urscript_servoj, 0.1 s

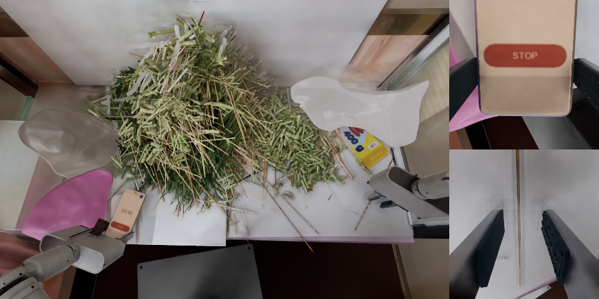R joints -83 42 103 -75 44 96 27, 360 -659 35, 0 -1 -100, -72 -69 1, 31. L joints -99 -97 146 -96 5 92 -29, 403 145 48, 26 -13 -96, -45 -89 0, 76. Torso joints 283. Base. Camera 332 -197 776, 35 -3 -94, -16 -99 -3
servoj([-1.4549, 0.7323, 1.7952, -1.3103, 0.7647, 1.6697, 0.4637]) # right
rq_move(172) # right
servoj([-1.7242, -1.7016, 2.5488, -1.6783, 0.0908, 1.6107, -0.5114]) # left
rq_move(49) # left
set_torso([0.283])
set_base([0.000, 0.000, 0.0000])

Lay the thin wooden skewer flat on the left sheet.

rq_move(173) # right
servoj([-1.7257, -1.7013, 2.5536, -1.6747, 0.0885, 1.6135, -0.5122]) # left
rq_move(81) # left
set_base([0.000, 0.000, -0.0003])
